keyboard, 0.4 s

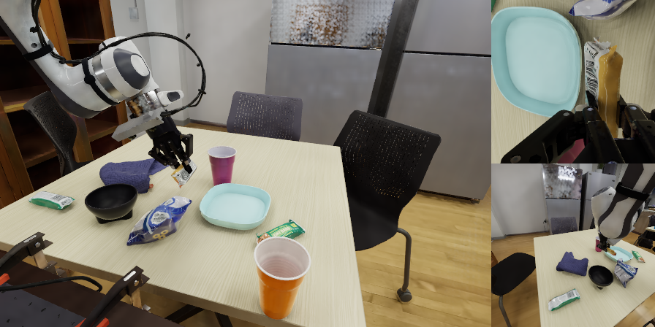R -154 332 638, 43 90 -7, -89 44 16, 21. Camera 436, 2 43 90, 100 -4 0

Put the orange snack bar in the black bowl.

> x21
